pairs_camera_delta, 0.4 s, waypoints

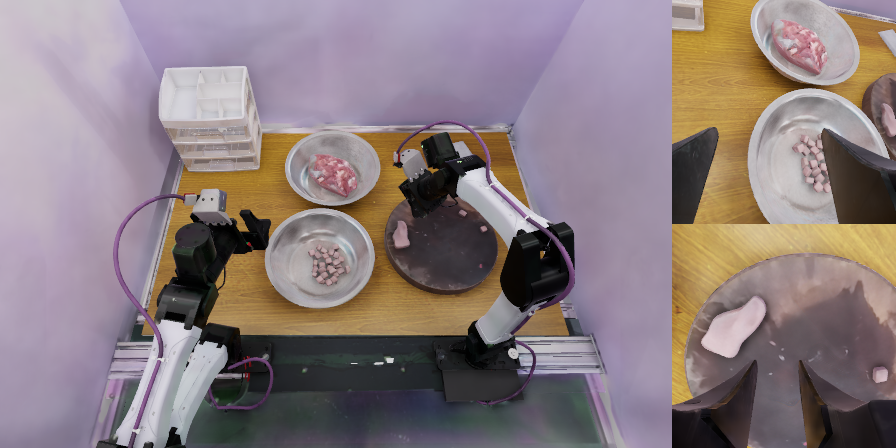R 221 -42 982, -26 15 95, 74 -60 30, 33. L -196 -6 830, 24 -69 68, 94 -1 -34, 86. Camera 965, 0 -50 -87

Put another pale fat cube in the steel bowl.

R: position x=+133 y=-10 z=+59 rotation rx=-2.9 ry=-6.1 rz=-8.2 grip=-1 | L: rotation rx=+0.1 ry=+0.1 rz=+0.1
